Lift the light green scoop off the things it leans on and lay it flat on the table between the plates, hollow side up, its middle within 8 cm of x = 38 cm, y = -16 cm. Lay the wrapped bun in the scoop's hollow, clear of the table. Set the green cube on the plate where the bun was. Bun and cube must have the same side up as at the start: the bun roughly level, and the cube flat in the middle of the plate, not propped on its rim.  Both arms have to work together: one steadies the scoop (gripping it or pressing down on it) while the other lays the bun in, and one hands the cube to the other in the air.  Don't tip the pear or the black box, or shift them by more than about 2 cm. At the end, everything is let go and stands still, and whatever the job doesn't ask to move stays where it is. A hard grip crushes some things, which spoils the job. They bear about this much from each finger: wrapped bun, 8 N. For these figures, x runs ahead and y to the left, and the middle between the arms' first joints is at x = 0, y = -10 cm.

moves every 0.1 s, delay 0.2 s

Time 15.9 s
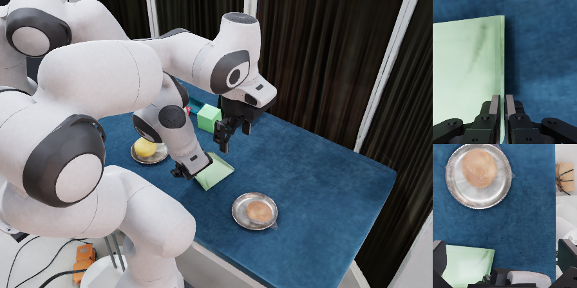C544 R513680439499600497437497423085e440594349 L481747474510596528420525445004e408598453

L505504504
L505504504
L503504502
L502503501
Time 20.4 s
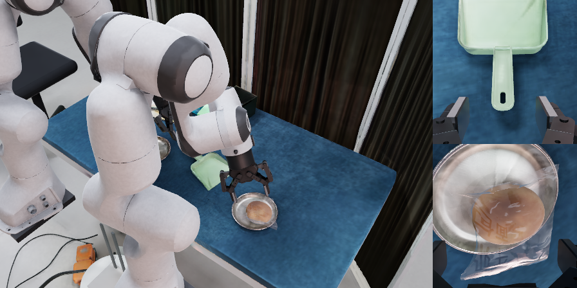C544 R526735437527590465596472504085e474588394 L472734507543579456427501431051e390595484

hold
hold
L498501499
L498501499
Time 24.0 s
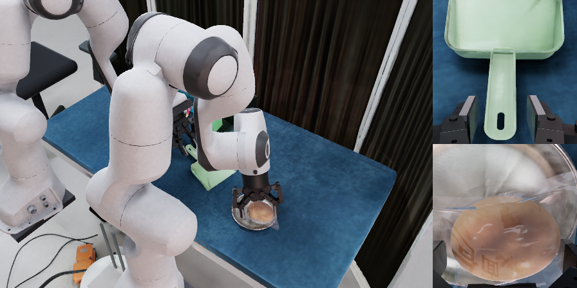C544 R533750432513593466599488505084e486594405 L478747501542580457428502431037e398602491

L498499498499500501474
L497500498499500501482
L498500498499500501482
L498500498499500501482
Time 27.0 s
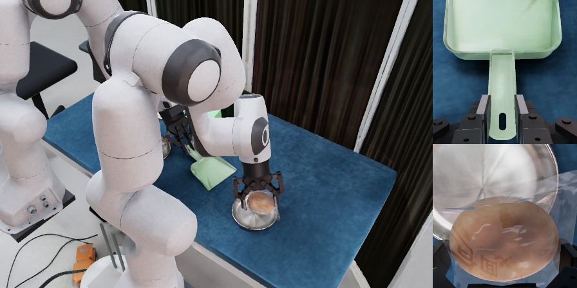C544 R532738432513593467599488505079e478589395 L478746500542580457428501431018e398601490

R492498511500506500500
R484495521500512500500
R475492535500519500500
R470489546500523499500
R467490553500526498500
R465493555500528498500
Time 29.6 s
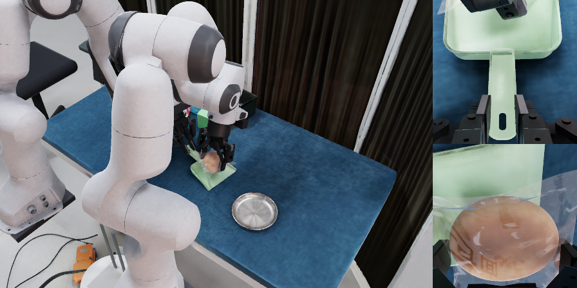C544 R496740477481594471568491427079e478597416 L478746500542580457428501431018e398601490

R501498499
R501498499
R501498498
R501498498
R500498498
R500498498
R501498498
R500506498
R499515497500498500500
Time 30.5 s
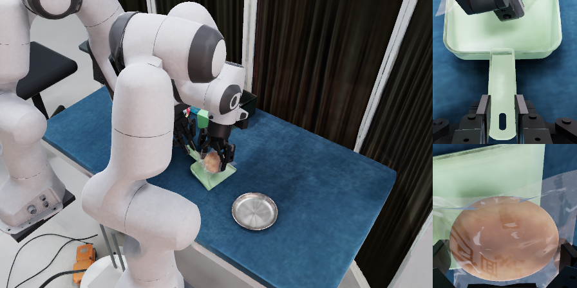C544 R497741477481594471568491427079e479597417 L478746500542580457428501431018e398601490

R499519497
R498523496
R498523497
R498522498
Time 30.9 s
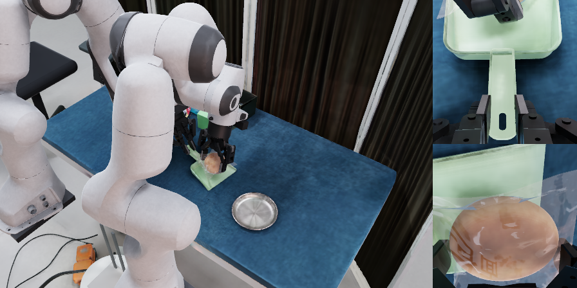C544 R497742477482594471568491427079e479598417 L478746500542580457428501431018e398602490

R499517499
R499512499
R499508500
R499506500
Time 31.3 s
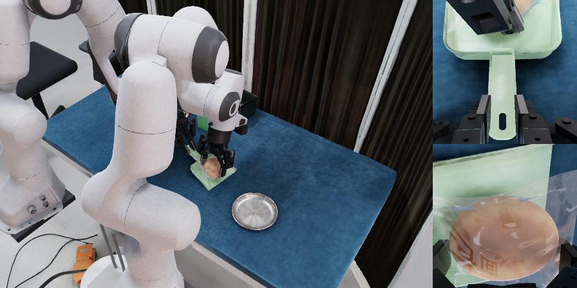C544 R497747476482594471568490427079e480599420 L478746500542580457428501431018e398602490

R499505500
R499505500
R499505500
R499504500
R499503500
hold
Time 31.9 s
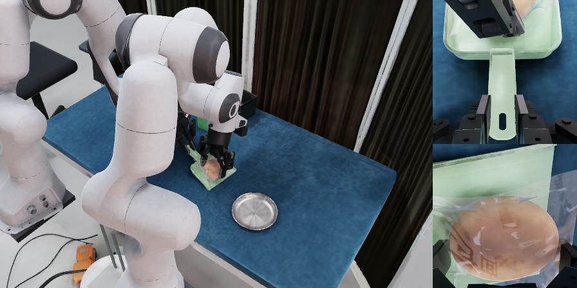C544 R497748476482594470568490428079e480600421 L478746500542580457428501431018e398602490

hold
hold
hold
hold
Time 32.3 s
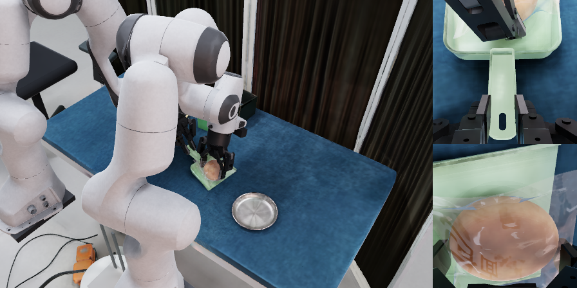C544 R496749476482594470569491428079e481600421 L478746500542580457428501431018e398602490

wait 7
R500499500500500501506
R500499500500500501506
hold
hold
hold
hold
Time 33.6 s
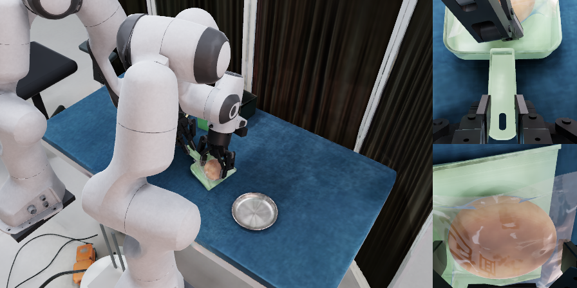C544 R497749476482594471569491428085e481600421 L478746500542580457428501431018e398602490

hold
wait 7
R501495501
R502491503
R502486505
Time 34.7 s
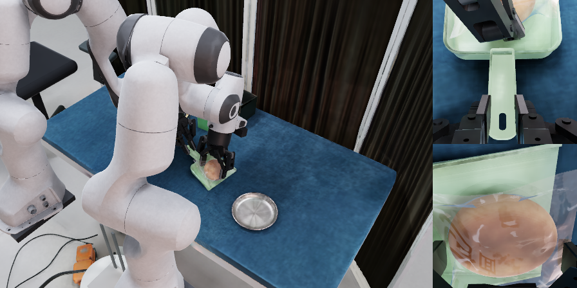C544 R496749476481594470569491428085e481600421 L478746500542580457428500431018e398602490

R502482507
R502478508 L501500501500500500520
R502476509 L501500501500500500520
R504467510 L501500501500500500520
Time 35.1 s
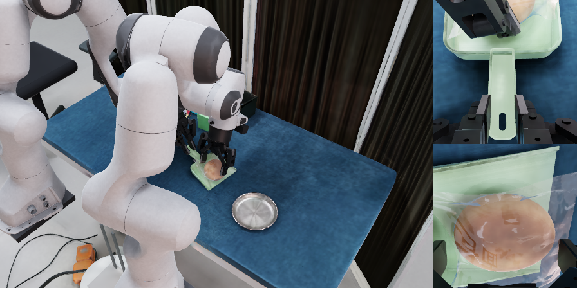C544 R497746478481593470569491428085e480600420 L478746500542580457428500431018e398602490

R507459512 L500499500500500500512
R514453517499501500500 L498487503
R521450522499502501500 L495476505
R532450530497505505500 L493466509503503500540
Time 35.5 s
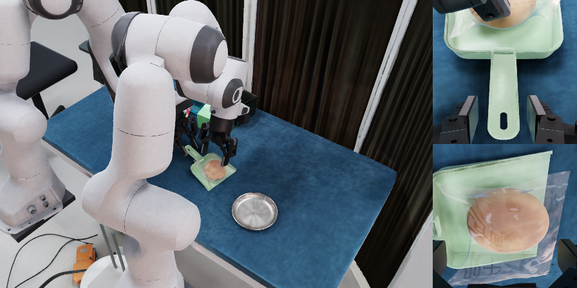C544 R498737481481593470569491429085e479598417 L478747501542580457428500431038e398602490

R542453536495507508500 L492458511505504500540
R549457541494509510500 L492456515514512501540
R554462546493509510500 L491457517521519502535
R555468549493509510500 L492460518528525503527
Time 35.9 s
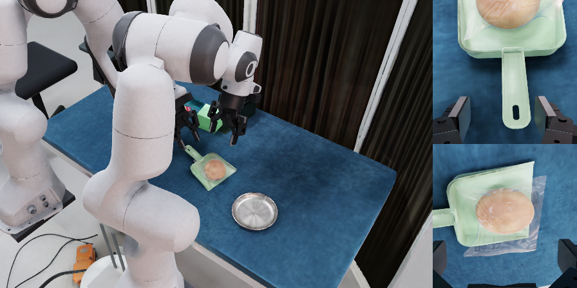C544 R506719488474591468566493426085e481598416 L478741505541582459425504434054e396599488

R554471551492509511500 L493462520533527504518
R547477547493507509500 L498467521535528504509
R542481544494506507500 L501470521536529503500
R530491534495505503500 L502477517535529503500
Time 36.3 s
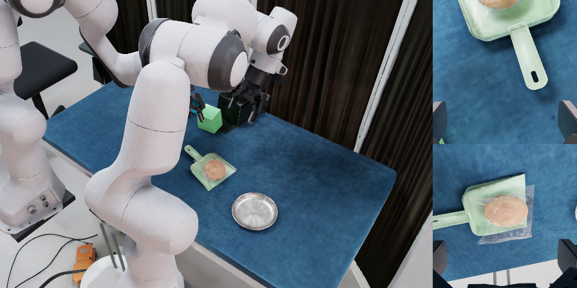C544 R520706499461585466560496420085e491606424 L478731513530592474410518460084e392595481

R518498524496503501500 L501483514535529502500
R509504516497503499500 L501487511535529502500
R505504511497503498500 L501490508532527502500
R503503508497503497500 L499491503524520501500
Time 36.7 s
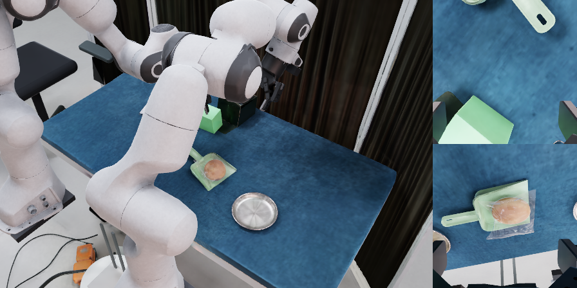C544 R528701506454582465559498419085e498617431 L481726520523597498403523495085e391593476

R503502507497503497500 L500490503521517500500
R502502506498502497500 L500491502516513500500
R501502504499501497500 L502491504517513500500
R501502501 L502492503515511500500
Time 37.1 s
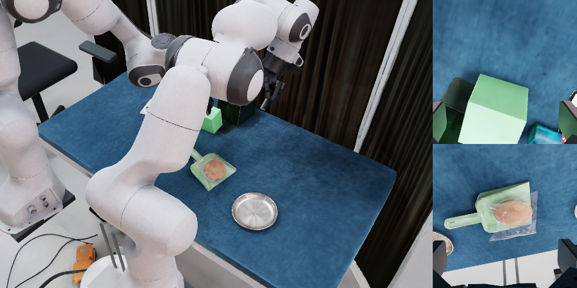C544 R529702508453581465557497418085e499620433 L483725524523595523406516530085e393593474

R502501499 L505492504516512499500
R503501498 L509492506517514499500
R503501498 L509494505512509499500
R502501498 L508496503506504499500
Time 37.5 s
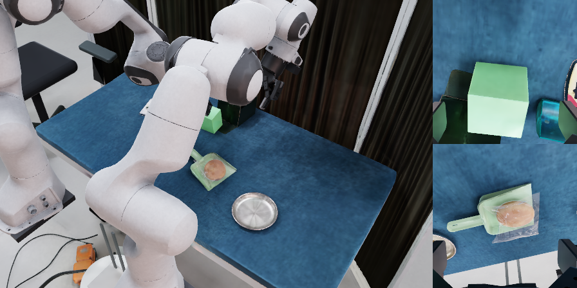C544 R529702509454581464556495417085e499621434 L483724525527590535412508547085e393593473

L507497502
L504497502
L503497501
L502497501
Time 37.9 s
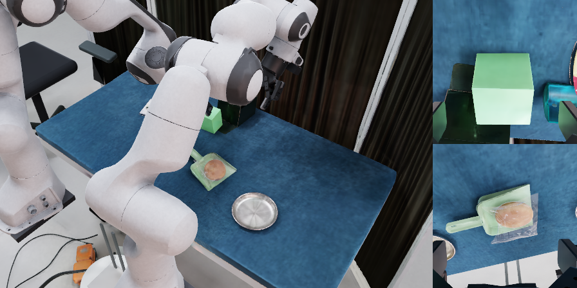C544 R529702509454581464556495417085e499621434 L485723526529587539415504553085e395593472

L502497500
L502497499
L501498499
hold
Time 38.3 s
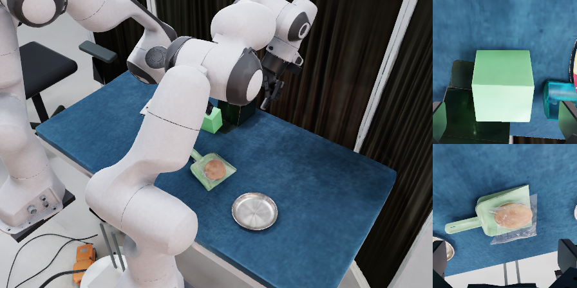C544 R529702509455582464556495418085e499621434 L485723527529587540415504553085e395593472

hold
hold
hold
R499498499
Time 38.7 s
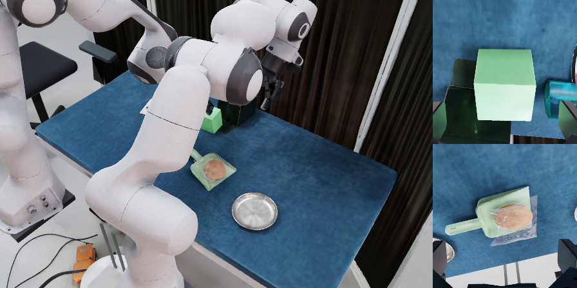C544 R530702509455582464556495417085e499621434 L486723527529587540415505552085e395593472

R499498499
hold
hold
hold
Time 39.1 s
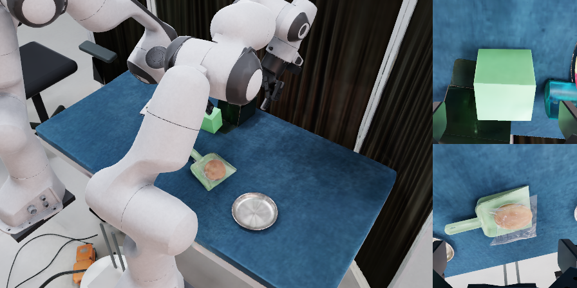C544 R529702509455582464556495418085e499621434 L486723527529587540415505552085e395593472

hold
hold
L503513506
L506526512501501500500
L511539518
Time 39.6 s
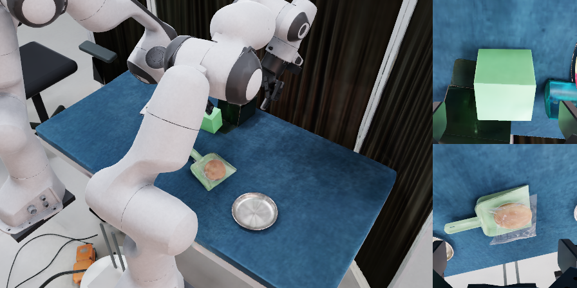C544 R529702508455582464557495418085e499620434 L486723527530587540415505552085e396594472

L516549522
L520551521
L522548520
L521540516
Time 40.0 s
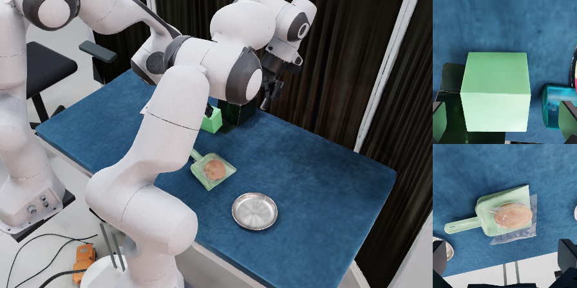C544 R529702509455582464557495418085e499620434 L486730531530586541415505553085e402598475

L520533514
L516522510
L512514507
L509508504
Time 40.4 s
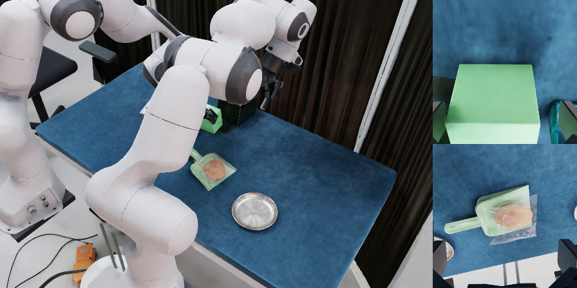C544 R529702509455582464557495418085e499620434 L489741535529587541415504553085e411605479

L506505503
L505504502
L504504502
L504505501
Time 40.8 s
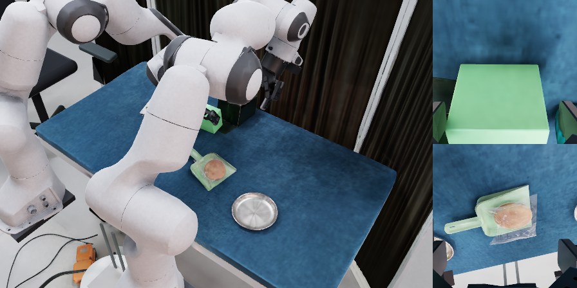C544 R529702509455582464557495418085e499620434 L491742536530586541415504553085e413607480

L503504501
L502503500
hold
hold
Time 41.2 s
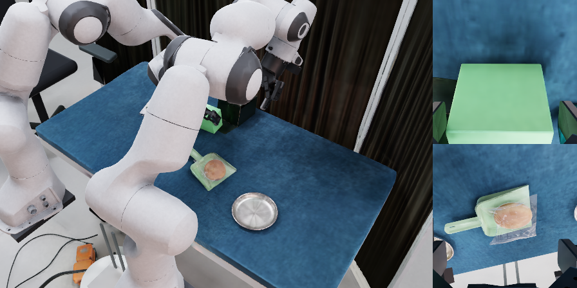C544 R529702509455582464557495418085e499620434 L492743536530586541415504553085e414608481

hold
hold
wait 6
L499499500500500500477
L499499500500500500477
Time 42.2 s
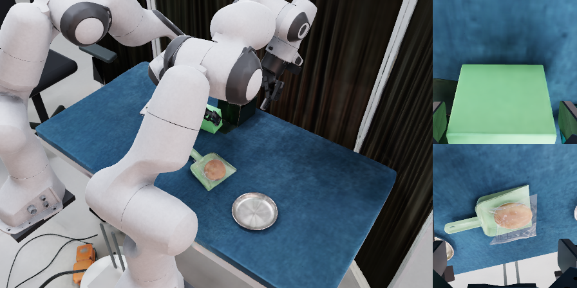C544 R529702508455582464557495418085e499620434 L492744536530586541415504553085e415608481

L499499500500500500481
L499499500500500500490
hold
hold
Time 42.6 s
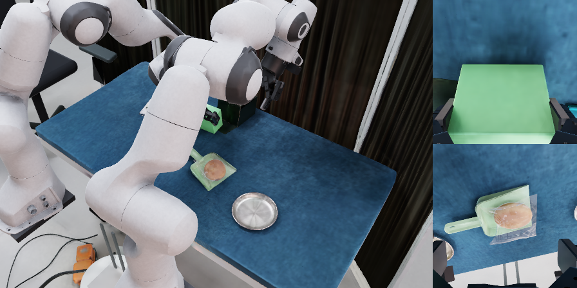C544 R529702509455582464557495418085e499620434 L492744536530586541415504553063e415608481

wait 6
L498490498
L498480496
L501470489500502500500
L504462483500505500500
L510456471501508500500
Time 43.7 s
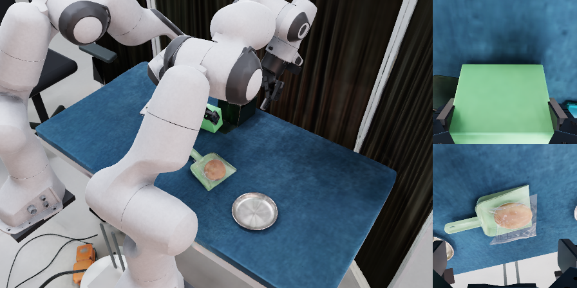C544 R529702508455582464557495418085e499621434 L492742536530586540415505553062e413607480

L514454463501510501500
L517459457501512502500
L517465453501514502500
L517475451501515502500
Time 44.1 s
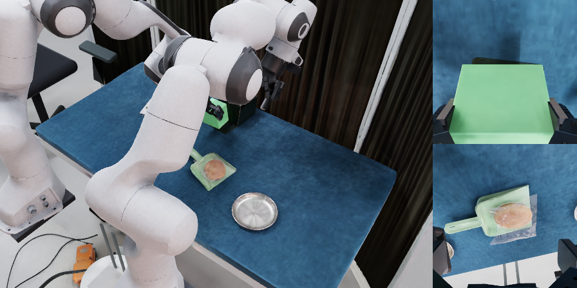C544 R529702509455582464557495418085e499621434 L498730528535586537420507560062e407601477

L517484451501516502500
L518489451501516503500
L520492451501516503500
L519493455501514502500
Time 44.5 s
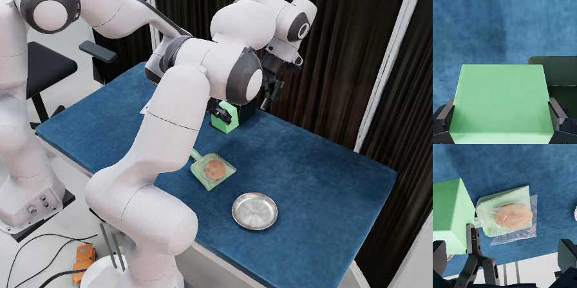C544 R529702509455582464557495418085e499621434 L505722512541586531431507572062e403597473

L517493460501513502500
L511495476501508502500
L506496489501505501500
L501497499
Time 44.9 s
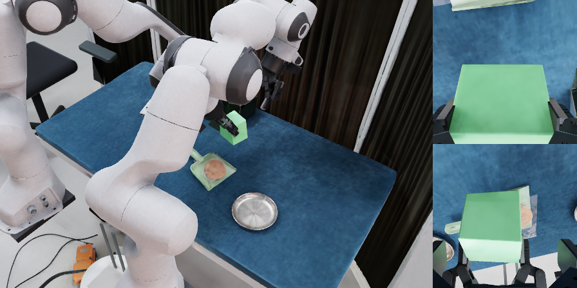C544 R529702509455582464557495418085e499621434 L511720498545586525442507581062e403597471

L500497503
L500497503
L500497503
L500498503
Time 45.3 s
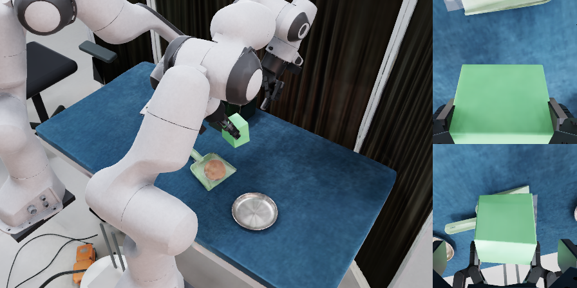C544 R529702509455582464557495418085e499621434 L512720495545586523445506583062e403597470

L499499502
hold
hold
hold
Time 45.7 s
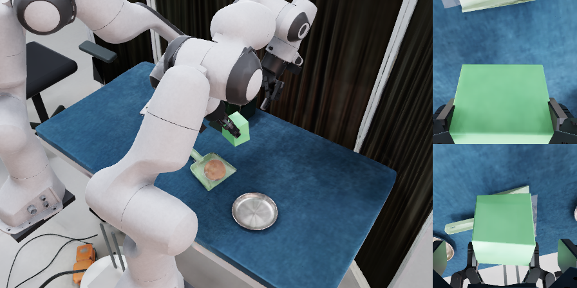C544 R529702509455582464557495418085e499621434 L513719496545586524445506583062e403597470

hold
hold
hold
hold
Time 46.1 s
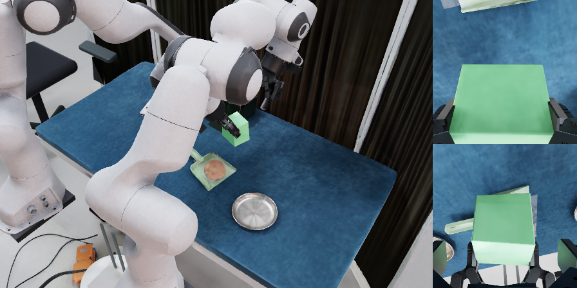C544 R529702509455582464557495418085e499621434 L512720496545586524445505583062e403597470

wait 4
R493510494
R486520488
R480530483
R476534478
R476530476
R477525476
R481518478
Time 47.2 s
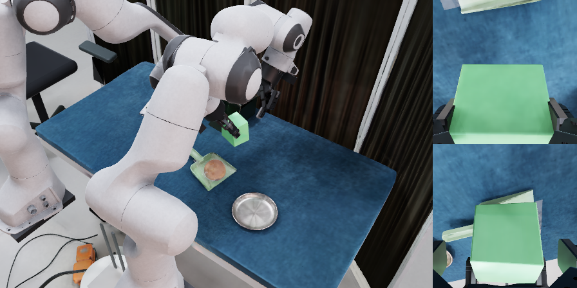C544 R526711507454581464556495418085e498620434 L512720496545586524445505583062e403596470

R483513481
R487507484
R491502488
R493499490
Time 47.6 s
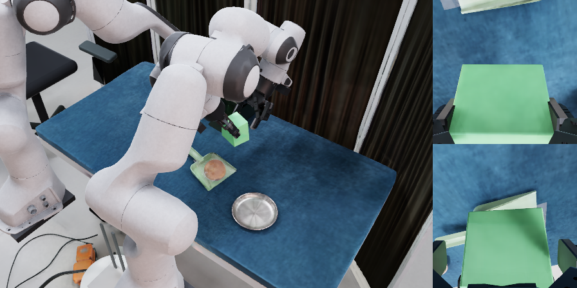C544 R521718503454581463556494417085e497617432 L512720496545586524445505583062e403596470

R495497491
R495497492
R495498492
R495499492
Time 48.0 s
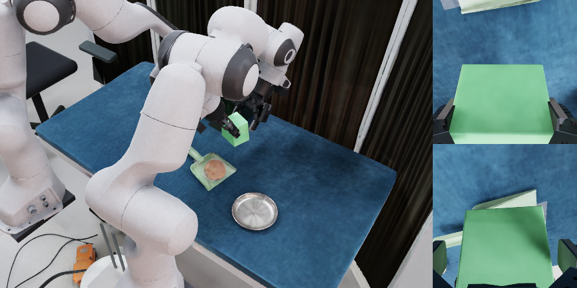C544 R521719502455581463556494417085e496616431 L512720496545586524445505583062e403596470

R495501492
R496503493
R498503496
R500503499
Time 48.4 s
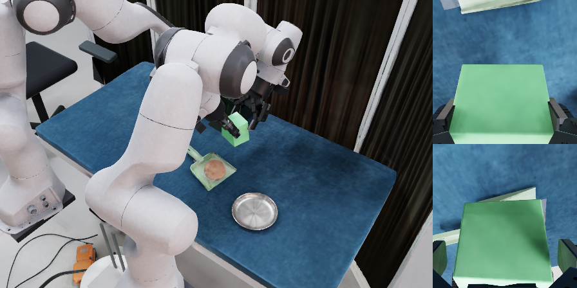C544 R520718501456582464556495418085e495614430 L512720496545586524445505583062e403596470

hold
R500500503
R500500503
R500500503
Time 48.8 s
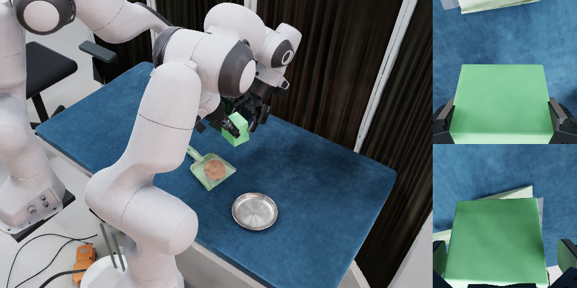C544 R519718499456582464557494418085e494613430 L512720496545586524445505583062e403596470

R500500503
R500500503
R501500503
R501500502
R501500502
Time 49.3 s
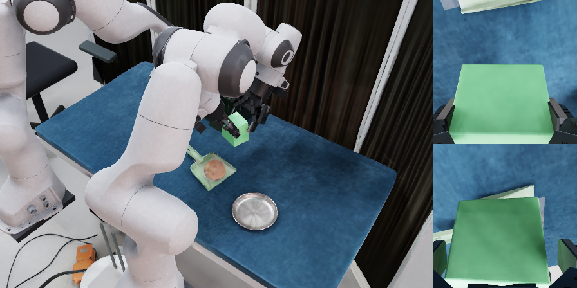C544 R519718500455582464557495418085e494613430 L512720496545586524445505583062e403596470

R501500502
R500501503
R499501504
R499501503499500500477
R499502502499500500477
R500502501499500500482
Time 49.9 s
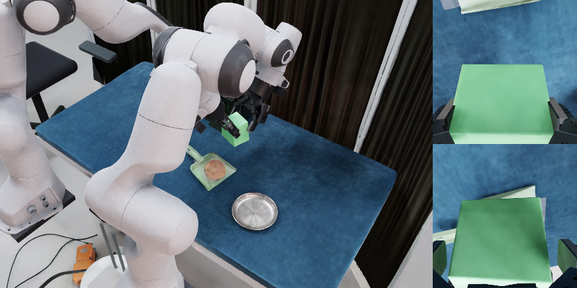C544 R519718500455582465557495418083e494613430 L512720496545586524445505583062e402596470

R500502501499500500491
R500502500
R500502500 L502499500
L502499500
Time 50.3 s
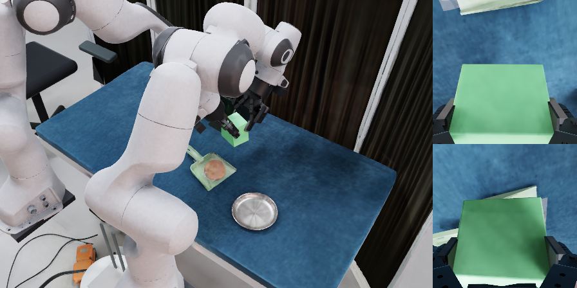C544 R519718501456582465557495418063e494613430 L512720496544586524445505583062e402596470

L502499500
L502499500
L502499500
L502499500
L502499500500500500523
L502499500500500500523
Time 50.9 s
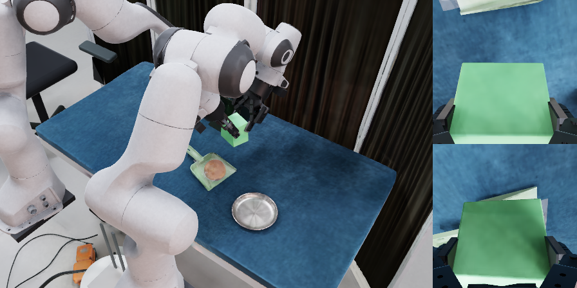C544 R519718501455582464557495418063e495614430 L512720496544586524445505583062e402596470

L501499500500500500520
L500500501501500501511
R500497499 L498501502
R500497499 L498502502
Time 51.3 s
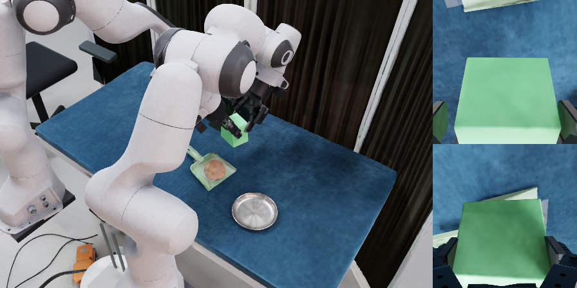C544 R519719501455582464557495418063e495614430 L513719496545586524445506583082e403596470

R500498499 L498502502
R500498499 L498501501
R500498498
R500498498
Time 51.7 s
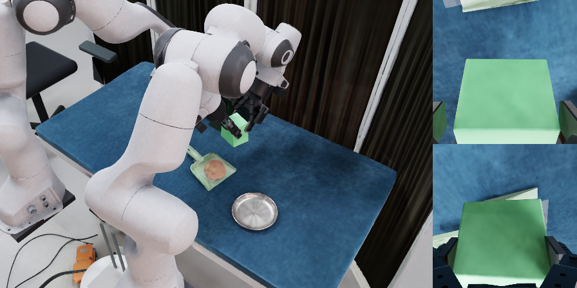C544 R519719501455582464557495418063e495614431 L513719496544586524444505583085e403596470

R500498498
R500498498
R500498498 L494488497
R500498499 L488476493
L481465491
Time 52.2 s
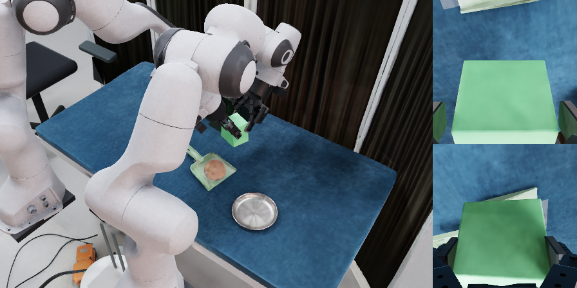C544 R519719501455582464557495418063e495614431 L512719496544586525444505583085e402596470

L474457490
R503501485500505500500 L468449491
R506502470500510500500 L463443492
R511504449500516500500 L463445494
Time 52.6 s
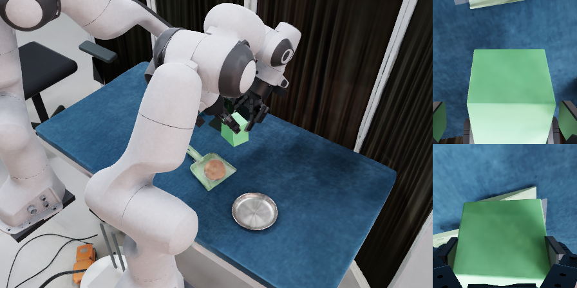C544 R519718501456582464557494418063e495613430 L511710494544587524444505583085e395592467

R514505434502521500500 L465449495
R514506426503524501500 L473466496
R511505422504526501500 L482482497
R508506422505527501500 L490494496
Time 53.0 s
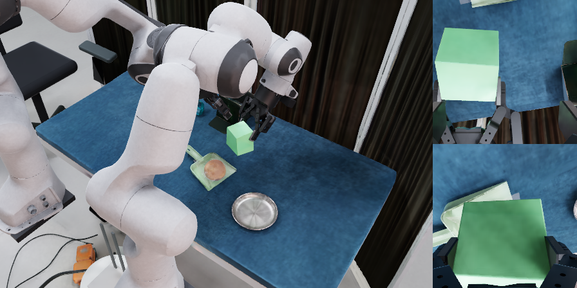C544 R524719488452581467546491412063e495608424 L503695493544587524444505583085e380587459

R506506424505527500500 L495501496
R504510429505526499500 L498502496
R503514435505524499500 L500501496
R502519444505521499500 L501500497
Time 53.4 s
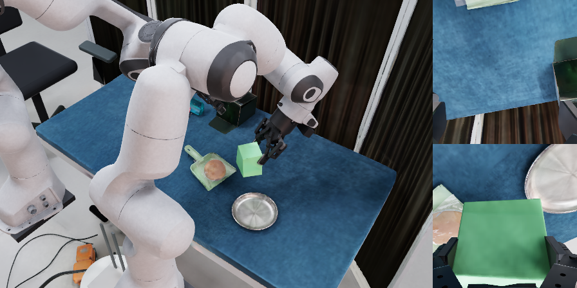C544 R531720465445581479523491403063e494600411 L499691492543586525444504583085e374586456

R502523451506518499500
R502527460506516499500
R502529465506514499500
R500522478505510499500
